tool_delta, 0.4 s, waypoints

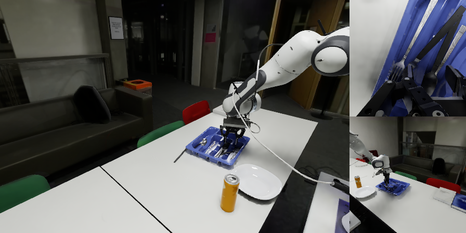R 324 545 916, 1 100 2, -98 0 20, 51. Camera 634, 0 39 92, 100 -1 0

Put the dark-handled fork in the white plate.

R521502500500503542488
